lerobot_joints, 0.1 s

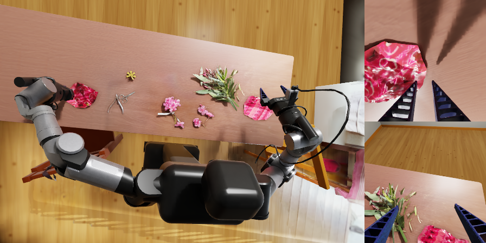R joints -18 -48 -29 -131 -60 91 -81, 438 -329 232, 78 19 -60, 24 -97 0, 103. L joints -62 91 -94 -48 139 57 -29, 336 623 32, 13 -1 -99, 35 93 3, 29. Camera 276 234 1141, -4 -17 -98, 11 -98 16
{"right_j1.pos": -17.6, "right_j2.pos": -47.6, "right_j3.pos": -28.5, "right_j4.pos": -130.8, "right_j5.pos": -59.5, "right_j6.pos": 91.5, "right_j7.pos": -81.3, "right_grip.pos": 100, "left_j1.pos": -61.7, "left_j2.pos": 90.9, "left_j3.pos": -94.2, "left_j4.pos": -48.4, "left_j5.pos": 138.5, "left_j6.pos": 56.7, "left_j7.pos": -28.9, "left_grip.pos": 28}

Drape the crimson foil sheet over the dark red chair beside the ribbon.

{"right_j1.pos": -17.6, "right_j2.pos": -47.6, "right_j3.pos": -28.5, "right_j4.pos": -130.8, "right_j5.pos": -59.5, "right_j6.pos": 91.5, "right_j7.pos": -81.3, "right_grip.pos": 100, "left_j1.pos": -61.3, "left_j2.pos": 90.4, "left_j3.pos": -94.2, "left_j4.pos": -47.8, "left_j5.pos": 138.8, "left_j6.pos": 56.7, "left_j7.pos": -28.4, "left_grip.pos": 29}
